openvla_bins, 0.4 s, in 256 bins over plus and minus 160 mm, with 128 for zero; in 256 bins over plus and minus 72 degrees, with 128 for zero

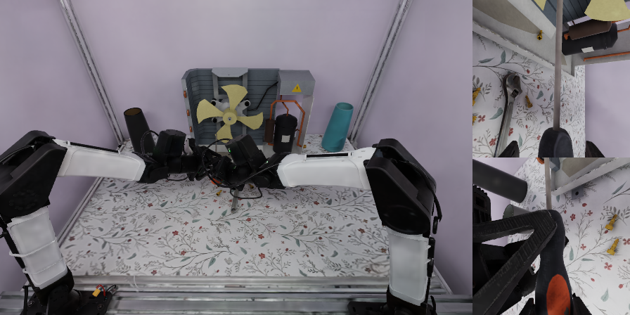R -60 55 718, -60 9 80, 71 53 47, 32. L -73 19 768, 71 -1 70, 51 -67 -53, 55. Camera 661, -1 -77 -64

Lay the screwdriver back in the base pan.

127 127 128 129 128 128 0 129 128 128 128 128 128 43
